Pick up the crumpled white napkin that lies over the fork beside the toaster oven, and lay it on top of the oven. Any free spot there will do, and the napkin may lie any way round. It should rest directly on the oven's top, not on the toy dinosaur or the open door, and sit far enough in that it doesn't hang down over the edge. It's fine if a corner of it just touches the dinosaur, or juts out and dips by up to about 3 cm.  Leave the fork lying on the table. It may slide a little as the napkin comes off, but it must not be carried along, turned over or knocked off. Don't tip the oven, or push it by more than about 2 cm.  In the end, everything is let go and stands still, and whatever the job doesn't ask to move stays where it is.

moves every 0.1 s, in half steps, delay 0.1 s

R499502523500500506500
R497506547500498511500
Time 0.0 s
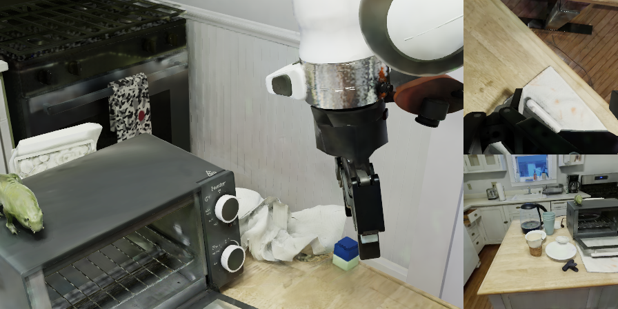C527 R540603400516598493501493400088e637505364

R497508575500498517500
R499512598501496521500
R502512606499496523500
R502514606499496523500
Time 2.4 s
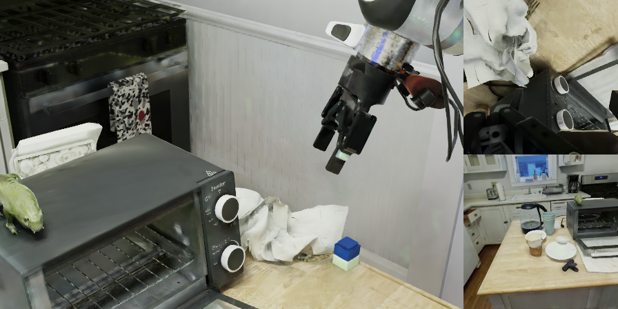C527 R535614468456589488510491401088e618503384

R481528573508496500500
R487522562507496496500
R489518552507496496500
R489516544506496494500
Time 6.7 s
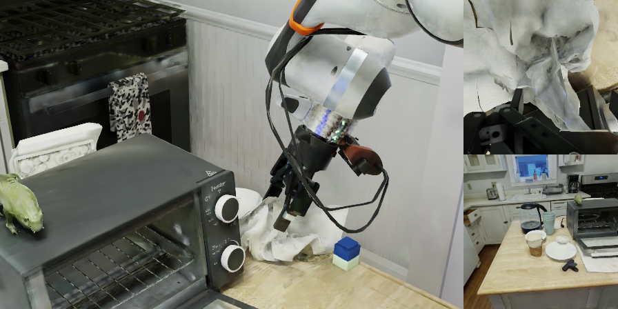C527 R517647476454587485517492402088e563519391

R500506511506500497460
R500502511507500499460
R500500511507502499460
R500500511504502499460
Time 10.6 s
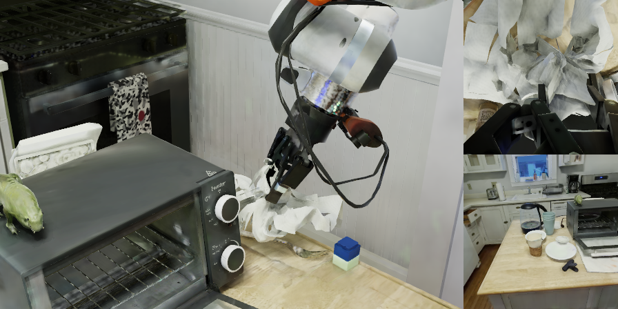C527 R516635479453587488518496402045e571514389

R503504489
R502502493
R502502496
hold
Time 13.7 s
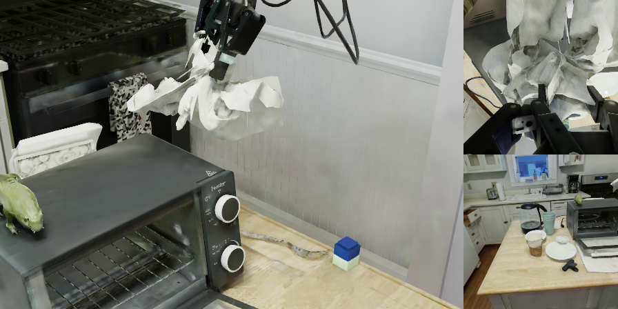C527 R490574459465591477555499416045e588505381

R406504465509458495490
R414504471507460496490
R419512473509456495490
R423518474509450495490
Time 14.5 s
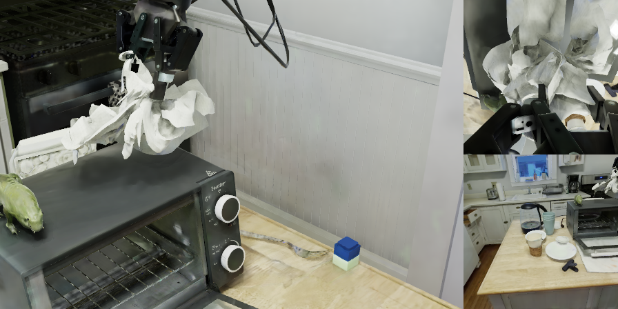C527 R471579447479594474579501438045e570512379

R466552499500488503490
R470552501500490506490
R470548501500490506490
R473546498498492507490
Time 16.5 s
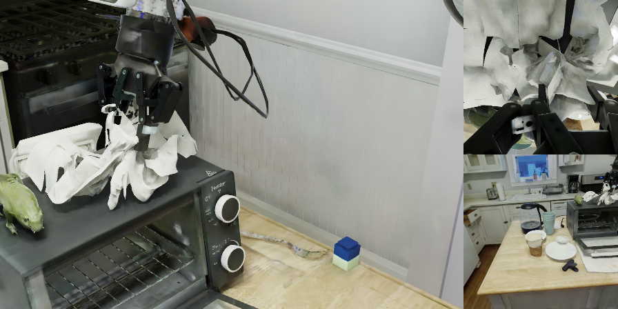C527 R466595445480594472582501443045e564515379

R497494503
R497494503
R499496501
hold
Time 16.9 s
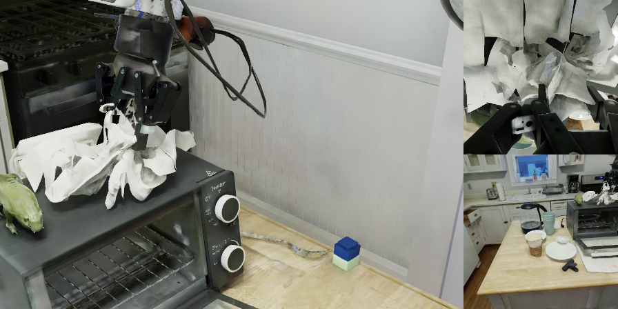C527 R465594445479594473583502444045e564516379

hold
hold
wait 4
R501498499500500500540
R501498499500500500540
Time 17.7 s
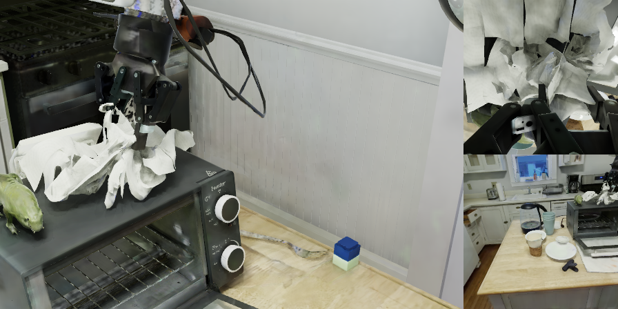C527 R465594445479594473583502444045e564516379

R501500499500500500540
R501500499500500500536
R501500499500500500527
R501500499500500500518
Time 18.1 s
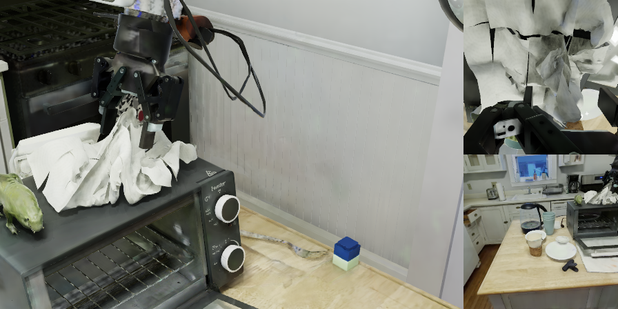C527 R465594445479594473583502444074e564516379

R501500499500500500509
hold
hold
hold
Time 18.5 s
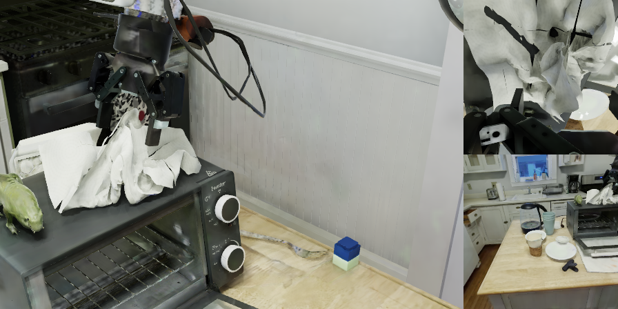C527 R465594445479594473583502444088e564516379

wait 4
R507478504
R511454512
R521424525
R530400538500500497500
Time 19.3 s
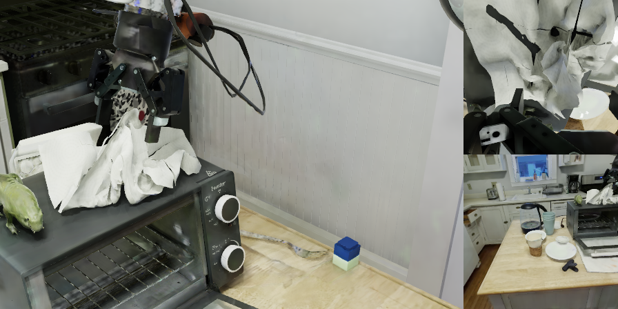C527 R465591446479594473583502444088e564516380

R536394549512500489500
R537396556522502479500
R535400560532502472500
R531400564535502470500
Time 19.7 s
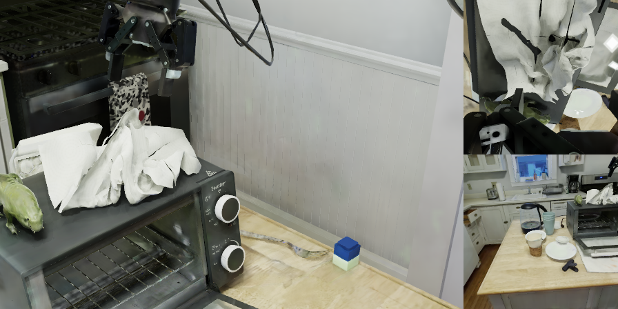C527 R470577453482596478583503445088e566515382

R525414564533504471500
R522428567532504472500
R513460551523504478500
R506484536515504483500
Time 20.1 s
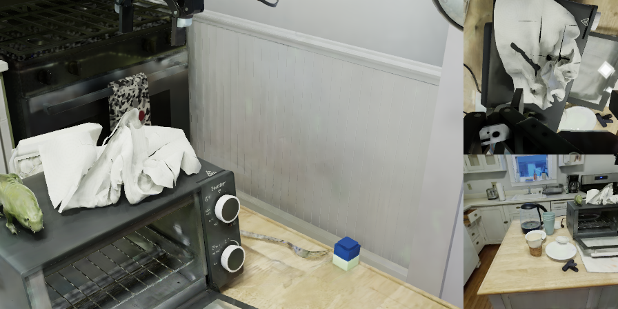C527 R475562461493599493584502445088e564517384

R499500523510504488500
R501504518507504490500
R502502514506504492500
R505498511504504493500
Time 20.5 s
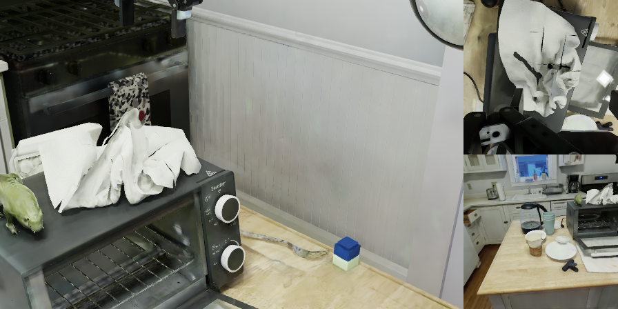C527 R474562462496600495583500445088e561519386

R503498509504504496500
R500498506
hold
hold
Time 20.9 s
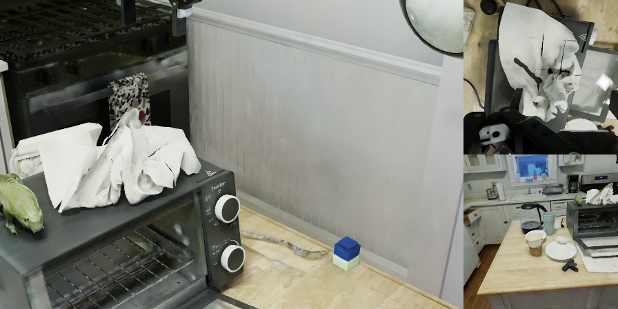C527 R474562464498600497583500444088e560520386

hold
hold
hold
hold
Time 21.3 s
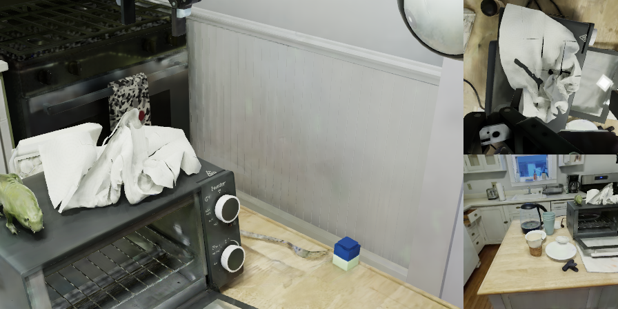C527 R474562464498600497582500443088e560520386

hold
hold
hold
hold
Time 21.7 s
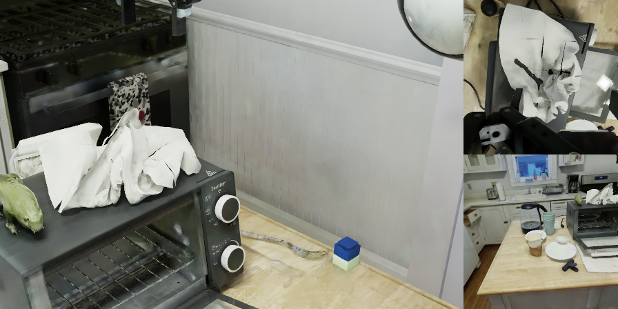C527 R474562464498600497582500443088e560520386

hold
hold
hold
hold
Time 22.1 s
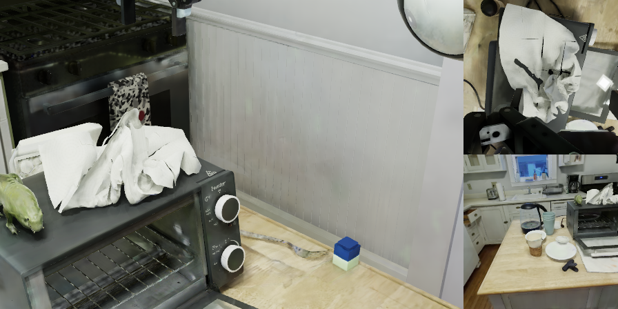C527 R474562464498600497582500443088e560520386

done
